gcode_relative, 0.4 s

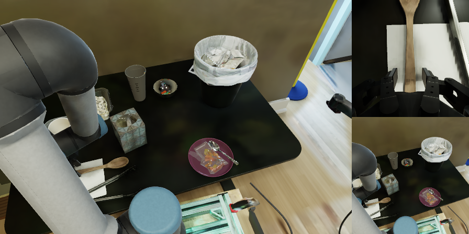R 335 275 34, 1 -21 -98, -100 -4 0, 42. Camera -201 0 866, 64 -15 -75, -23 -97 0

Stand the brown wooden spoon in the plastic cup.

G91 G1 X0.4 Y0.8 Z-3.2 A0.1 B-0.1 C0.0 S2.3
